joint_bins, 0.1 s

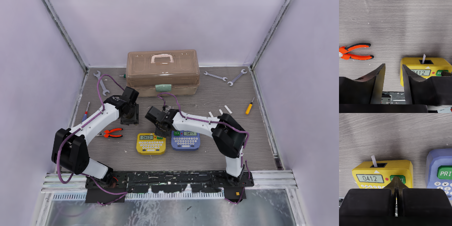R joints 59 109 79 -42 13 67, 221 47 66, 35 16 -92, -14 -96 -22, 0. L joints -26 85 63 -49 -9 -24, 272 192 106, 35 0 -94, 0 -100 0, 36. Camera -171 -9 972, 50 1 -87, -1 -100 -1

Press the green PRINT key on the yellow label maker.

128 124 132 126 128 129 0 126 129 129 128 127 126 103
